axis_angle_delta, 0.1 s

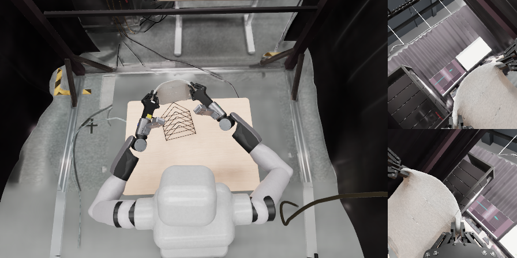R 584 -11 384, 76 64 13, 43 -63 65, 9. L 546 170 383, 95 -27 13, -13 -75 -64, 9. Camera -8 6 1379, 34 -2 -94, -4 -100 1

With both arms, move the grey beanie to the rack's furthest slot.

right position: 0.5 0.3 -0.1; rotation: 0.06 0.87 0.49 0.2; gripper: 0.0
left position: 0.6 0.0 -0.1; rotation: -0.24 0.25 -0.94 0.2; gripper: 0.0
